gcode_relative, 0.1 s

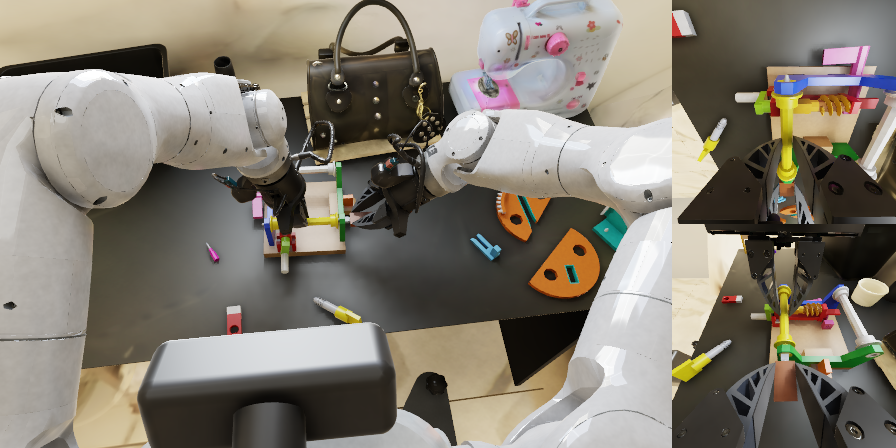R 469 -106 85, 1 71 -71, 100 -1 1, 24. L 471 -4 90, -1 -26 -97, 100 -1 0, 22. Camera 0 -27 856, 51 -4 -86, -7 -100 0

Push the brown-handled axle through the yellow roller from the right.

T1 G91 G1 X-0.3 Y3.6 Z0.2 A0.0 B0.0 C0.0 S0.0
T2 G91 G1 X0.9 Y2.2 Z7.8 A0.0 B0.0 C0.0 S22.2
